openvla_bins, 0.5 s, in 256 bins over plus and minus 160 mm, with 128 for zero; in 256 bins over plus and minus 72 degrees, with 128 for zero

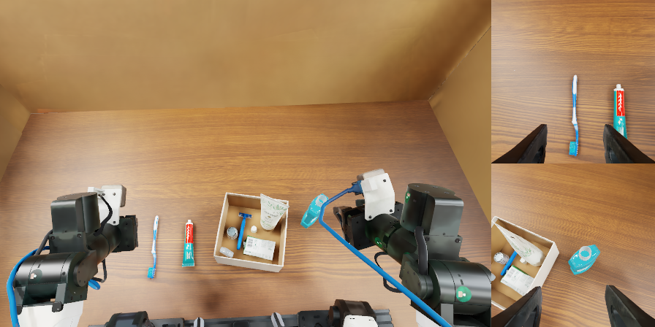R 213 92 566, -21 -23 95, 96 -25 15, 49. L -274 137 628, -5 -8 100, 100 -6 5, 43. Camera 854, 1 -49 -87

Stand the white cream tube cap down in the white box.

152 136 123 127 139 148 132 128 128 128 128 128 128 115
